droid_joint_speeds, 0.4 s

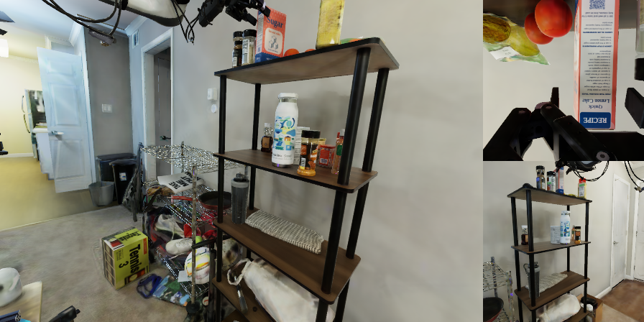R joints -15 2 21 -75 -32 147 34, 741 29 486, 94 -20 -29, 21 98 0, 68. Camera 217 -462 167, 67 71 -22, 73 -68 4

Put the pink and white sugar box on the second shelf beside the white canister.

[0.02, 0.19, 0.03, 0.23, -0.07, -0.05, -0.02, 0.22]
